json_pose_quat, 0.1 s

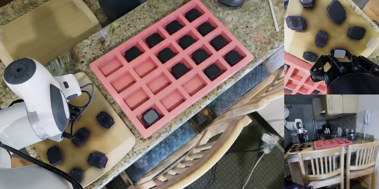R 540 215 35, 0 0 -100, 32 95 0, 61. Camera 308 -38 848, 35 0 -94, 0 -100 0
{"arm": {"position": [0.540, 0.215, 0.035], "rotation": [0.000, 0.162, 0.987, 0.002], "gripper": 0.061}}

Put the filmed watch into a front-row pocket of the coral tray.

{"arm": {"position": [0.543, 0.195, 0.069], "rotation": [-0.003, 0.103, 0.995, 0.000], "gripper": 0.051}}
